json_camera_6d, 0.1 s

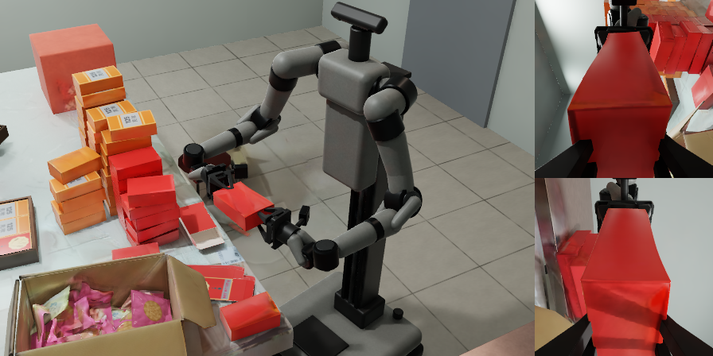R -105 49 1754, 54 47 -70, 0 -83 -56, 38. L -24 104 1676, -72 -39 57, 0 82 57, 38. Base. Camera 1369, 0 -83 -56
{"right": {"position": [-0.105, 0.049, 1.754], "rotation": [0.842, -0.305, 0.445, -0.003, -0.828, -0.561], "gripper": 0.038}, "left": {"position": [-0.024, 0.104, 1.676], "rotation": [0.693, -0.412, 0.592, 0.002, 0.822, 0.570], "gripper": 0.038}, "base": [0.000, 0.000, 0.000]}

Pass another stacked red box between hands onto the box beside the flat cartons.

{"right": {"position": [-0.105, 0.049, 1.754], "rotation": [0.842, -0.305, 0.445, -0.003, -0.827, -0.562], "gripper": 0.078}, "left": {"position": [-0.024, 0.106, 1.676], "rotation": [0.688, -0.414, 0.596, 0.002, 0.822, 0.570], "gripper": 0.000}, "base": [0.000, 0.000, 0.000]}
